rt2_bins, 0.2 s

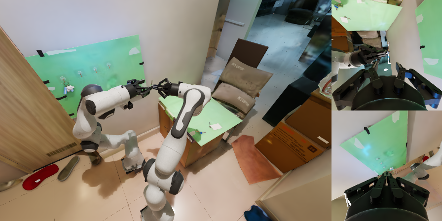R 246 200 1009, -66 75 -6, -31 -34 -89, 3. L 189 193 1052, 92 34 -19, -31 94 16, 58. Camera -40 -421 1512, 35 60 -72, 86 -50 0

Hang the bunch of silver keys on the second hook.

0 128 128 128 128 128 128 255 128 128 128 128 128 128 80
